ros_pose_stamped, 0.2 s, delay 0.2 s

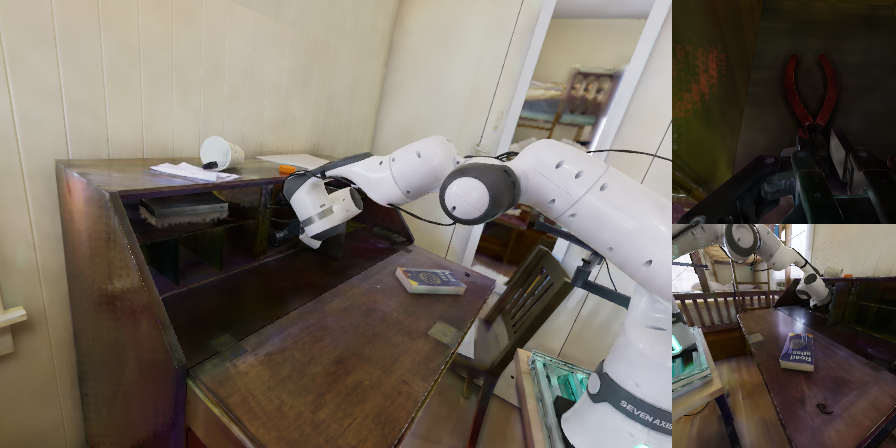R 861 -261 20, 77 -13 -63, -16 -99 0, 22. Camera 349 594 448, 32 -89 -33, -91 -39 16
pose: {position: {x: 0.8612, y: -0.2614, z: 0.0197}, orientation: {x: 0.898, y: -0.074, z: 0.432, w: 0.034}}
gripper: {position: 0.0218}

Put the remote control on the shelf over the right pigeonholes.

pose: {position: {x: 0.8593, y: -0.2619, z: 0.0194}, orientation: {x: 0.900, y: -0.074, z: 0.429, w: 0.034}}
gripper: {position: 0.0264}
